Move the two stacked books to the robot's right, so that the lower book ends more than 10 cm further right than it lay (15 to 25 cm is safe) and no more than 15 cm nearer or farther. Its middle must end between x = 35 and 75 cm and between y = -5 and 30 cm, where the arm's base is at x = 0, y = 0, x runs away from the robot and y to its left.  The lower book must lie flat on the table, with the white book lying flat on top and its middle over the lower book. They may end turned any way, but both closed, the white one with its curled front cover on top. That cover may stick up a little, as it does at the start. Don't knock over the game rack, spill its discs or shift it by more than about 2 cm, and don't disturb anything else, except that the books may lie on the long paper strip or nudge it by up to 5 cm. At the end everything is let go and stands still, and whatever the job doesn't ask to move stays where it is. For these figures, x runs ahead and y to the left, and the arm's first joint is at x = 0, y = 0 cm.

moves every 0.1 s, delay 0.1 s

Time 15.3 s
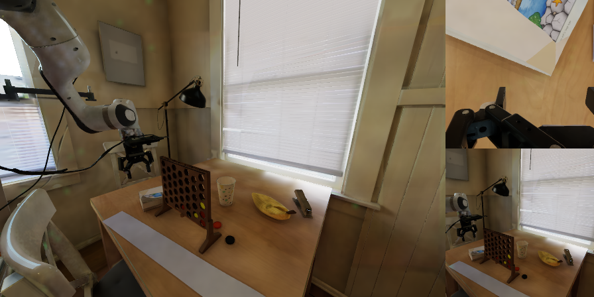C513 R404578417514599491446500416088e389446326

hold
hold
hold
hold
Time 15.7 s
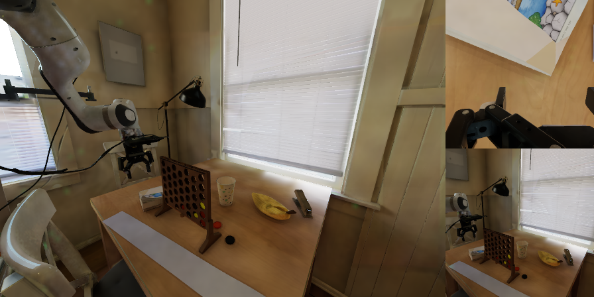C513 R404578417514599491446500416088e389446326

hold
hold
hold
hold
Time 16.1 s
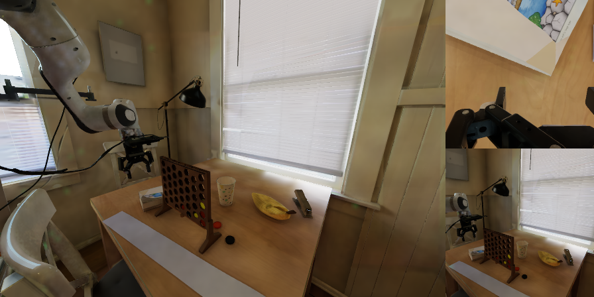C513 R404578417514599491446500416088e389446326

done
